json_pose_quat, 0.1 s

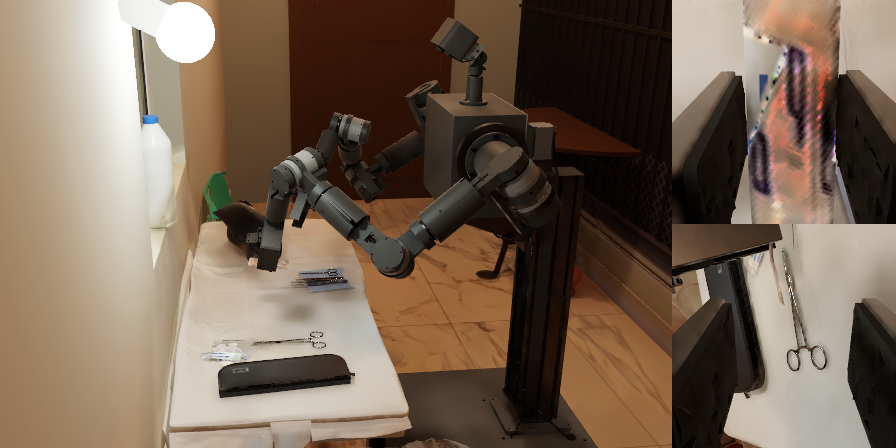R 440 46 215, 39 67 -64, -16 -63 -76, 30. L 517 143 148, 12 -55 -83, -16 -83 53, 24. Camera 526 1775 833, -10 -93 -34, -99 10 0
{"right": {"position": [0.440, 0.046, 0.215], "rotation": [0.400, -0.891, 0.158, -0.147], "gripper": 0.030}, "left": {"position": [0.517, 0.143, 0.148], "rotation": [0.283, 0.954, -0.061, 0.081], "gripper": 0.024}}

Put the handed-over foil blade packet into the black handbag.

{"right": {"position": [0.440, 0.047, 0.215]}, "left": {"position": [0.497, 0.102, 0.176], "rotation": [0.355, 0.930, -0.072, 0.067], "gripper": 0.021}}
